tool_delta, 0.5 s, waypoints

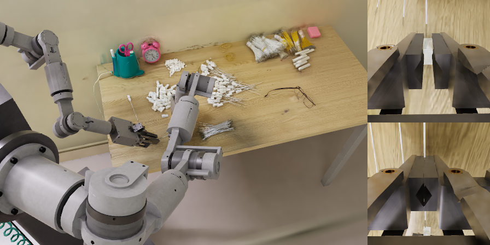R -19 1150 806, -6 99 15, 39 16 -91, 0. L -112 1153 767, 65 71 28, 39 0 -92, 7. Camera 1188, 0 81 59, 100 0 0

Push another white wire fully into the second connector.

R497504502499500501499 L500500500500500500493
